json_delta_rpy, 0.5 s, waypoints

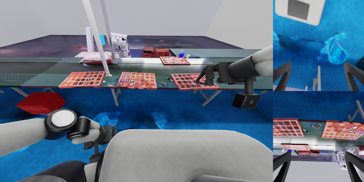R 321 -243 403, 57 1 -82, -4 100 -2, 89. L 161 219 140, 0 0 -100, -26 97 0, 89. Base. Camera 65 60 598, 70 0 -71, 0 -100 1

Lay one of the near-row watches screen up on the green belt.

{"right": {"position": {"x": -0.1, "y": 0.3, "z": 0.6}, "rotation": {"roll": 0.4, "pitch": -0.7, "yaw": 0.2}}, "left": {"position": {"x": -0.5, "y": 0.4, "z": 0.7}, "rotation": {"roll": 0.1, "pitch": -0.5, "yaw": 0.4}}, "base": {"forward": 24.7, "left": -2.7, "turn_left": 0.0}}
